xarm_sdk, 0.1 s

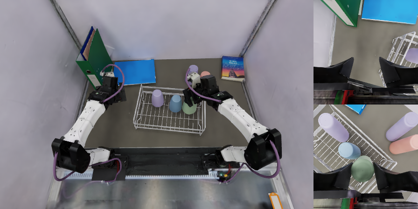R 321 -150 168, 59 44 -67, 59 -81 -1, 68. L 315 282 182, 65 21 -73, 25 -97 -6, 86. Camera -163 8 944, 49 4 -87, 0 -100 -4
right.set_servo_cartesian([321.0, -149.9, 168.2, -179.2, -47.7, 35.6])
right.set_gripper_position(671)
left.set_servo_cartesian([315.5, 282.0, 181.6, -174.9, -42.7, 10.8])
left.set_gripper_position(850)

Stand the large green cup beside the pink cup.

right.set_servo_cartesian([321.2, -149.1, 227.8, -179.3, -48.7, 35.6])
right.set_gripper_position(393)
left.set_servo_cartesian([315.3, 282.0, 181.5, -175.0, -42.7, 10.8])
